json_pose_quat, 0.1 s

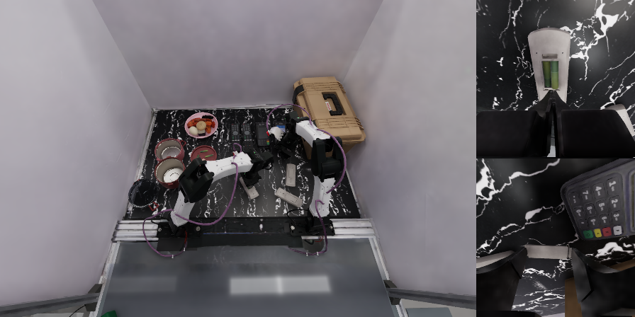R 396 -241 34, 9 18 -98, 89 -46 0, 61. L 199 -26 50, 17 9 -98, 42 -91 -1, 0. Camera -179 32 952, 50 0 -86, -1 -100 0
{"right": {"position": [0.396, -0.241, 0.034], "rotation": [0.054, -0.849, -0.518, -0.088], "gripper": 0.061}, "left": {"position": [0.199, -0.026, 0.050], "rotation": [0.025, -0.972, -0.216, -0.094], "gripper": 0.000}}

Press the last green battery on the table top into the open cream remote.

{"right": {"gripper": 0.056}, "left": {"position": [0.202, -0.027, 0.049], "rotation": [0.027, -0.968, -0.224, -0.107]}}
